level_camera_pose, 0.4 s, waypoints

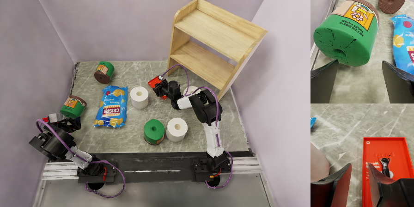R 24 912 662, -64 25 73, 75 0 66, 29. L -457 893 417, -3 14 99, 96 -27 6, 78. Camera 976, 2 86 51, 100 -2 0
R506728415436525573575500566029 L386723354497514599596473506078

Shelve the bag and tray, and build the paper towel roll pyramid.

R509730417437526573576500565030 L386724358502515599596474502077
